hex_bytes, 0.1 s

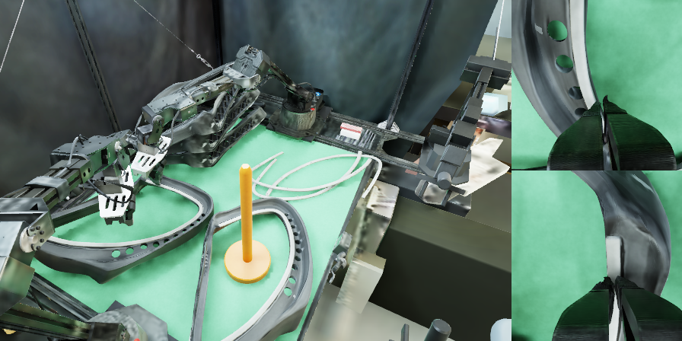R -275 641 644, -19 98 -3, 22 7 97, 0. L -293 596 466, -10 99 -1, -20 -1 98, 0. Camera 723, 0 68 73, 100 -1 0

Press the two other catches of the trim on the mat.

800800800800800800FFF86380081180A7FB7E3FFF
